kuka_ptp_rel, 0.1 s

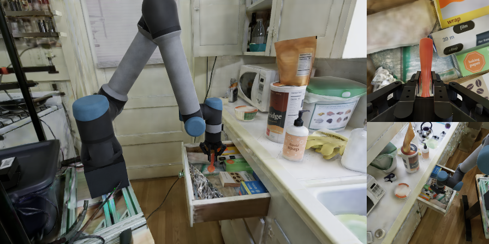R joints -205 -52 127 -165 -90 -74, 478 -78 -121, 0 0 -100, 75 -66 0, 17. Camera 11 -694 384, 42 83 -37, 88 -47 -4

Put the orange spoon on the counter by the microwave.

PTP_REL {A1 0.12, A2 -0.17, A3 -0.04, A4 0.19, A5 0.00, A6 0.12}
GRIP(0.0)
